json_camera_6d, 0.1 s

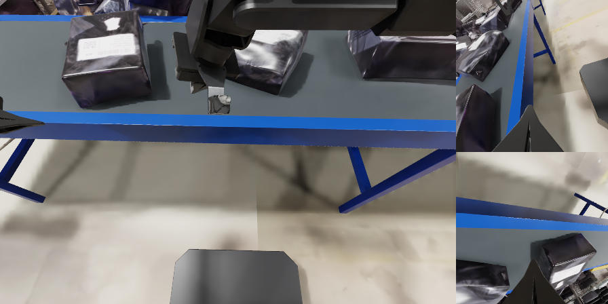R -67 -126 395, -41 31 86, -89 6 -45, 0. L -376 -57 397, 90 3 43, -1 100 -4, 0. Base. Camera 469, -1 -50 -87
{"right": {"position": [-0.067, -0.126, 0.395], "rotation": [0.195, 0.947, -0.253, -0.893, 0.065, -0.446], "gripper": 0.000}, "left": {"position": [-0.376, -0.057, 0.397], "rotation": [0.435, -0.032, -0.900, -0.014, 0.999, -0.042], "gripper": 0.000}, "base": [0.000, 0.000, 0.000]}

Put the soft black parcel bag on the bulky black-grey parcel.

{"right": {"position": [-0.067, -0.126, 0.395], "rotation": [0.194, 0.948, -0.254, -0.893, 0.064, -0.445], "gripper": 0.000}, "left": {"position": [-0.376, -0.057, 0.396], "rotation": [0.434, -0.032, -0.900, -0.015, 0.999, -0.042], "gripper": 0.000}, "base": [0.009, 0.005, 0.000]}
